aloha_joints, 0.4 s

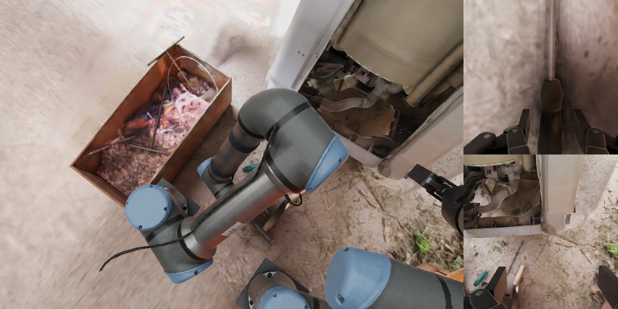R joints -72 -54 -112 -77 82 16, 377 -264 671, 47 2 -88, 0 -100 -2, 88. L joints -107 -148 -147 26 90 6, 239 -2 26, 0 1 -100, -40 -92 -1, 46. Camera 76 1 1232, 20 15 -97, 60 -80 0
[-1.876, -2.590, -2.571, 0.452, 1.577, 0.097, 0.53, -1.258, -0.946, -1.951, -1.337, 1.439, 0.275, 1.00]

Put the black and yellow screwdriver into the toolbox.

[-1.875, -2.627, -2.558, 0.475, 1.577, 0.097, 0.06, -1.258, -0.946, -1.951, -1.337, 1.439, 0.275, 1.00]
